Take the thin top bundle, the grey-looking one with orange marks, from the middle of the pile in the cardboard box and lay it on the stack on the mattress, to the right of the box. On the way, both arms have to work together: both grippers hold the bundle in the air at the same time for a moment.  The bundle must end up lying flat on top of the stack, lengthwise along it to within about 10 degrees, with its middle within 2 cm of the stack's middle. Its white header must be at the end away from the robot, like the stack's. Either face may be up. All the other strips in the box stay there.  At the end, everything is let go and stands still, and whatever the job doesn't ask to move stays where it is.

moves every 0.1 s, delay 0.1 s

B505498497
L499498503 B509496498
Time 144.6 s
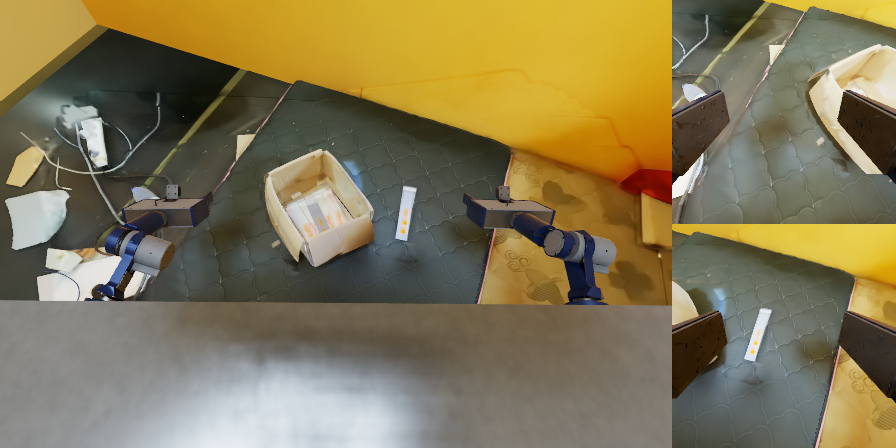C564 R599686362500569572600502498086e600632235 L405686364501570572600498501087e400632236 E500563

L499498503 B513494498
L499498502 B516492497
L499498502 B517491497
L500499502 B517491497
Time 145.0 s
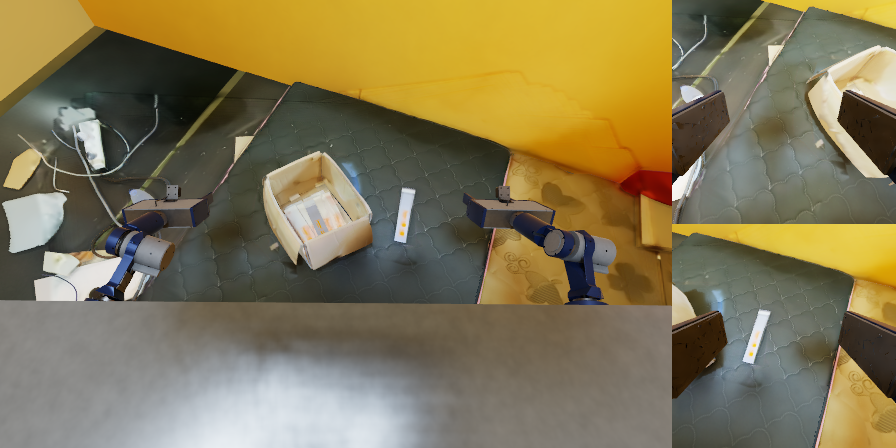C564 R599686362500569572600502498086e600632235 L405687364501570572600498501087e399632236 E500563

L500499501 B517491497
B517491497
B517491497
B517491497
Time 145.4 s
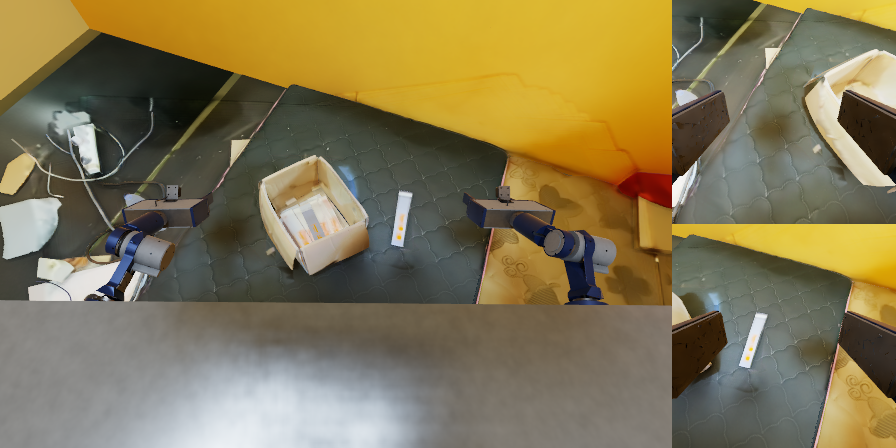C564 R599685362500569572600502498086e600632235 L405687364501570572600498501087e399632236 E500563

B517491497
B517491497
B517491497
B517491497
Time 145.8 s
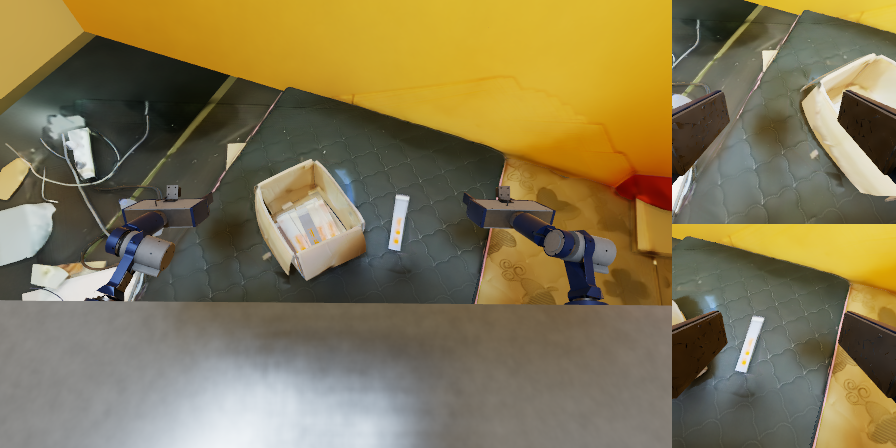C564 R599685362500569572600502498086e600632235 L405686364501570572600498501087e399632236 E500563

B517491497
B517490497
B517490497
B517491497
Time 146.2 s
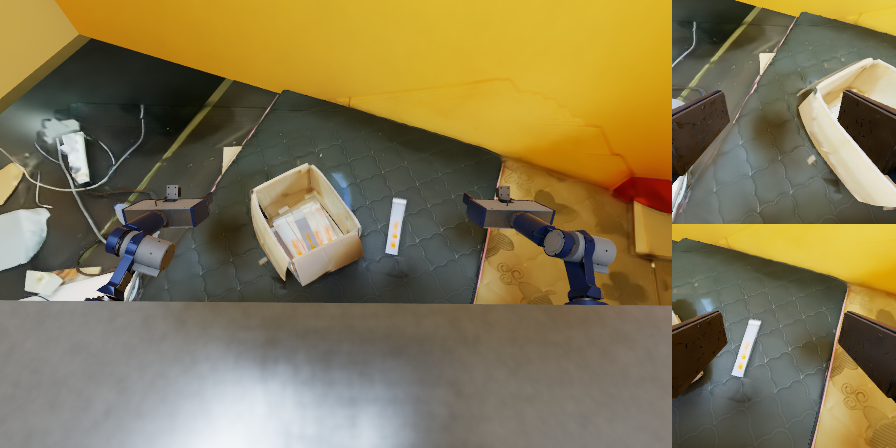C564 R599685362500569572600502498086e600632235 L405686364501570572600498501087e399632236 E500563

B517491497
B517491497
B517491497
B517491498
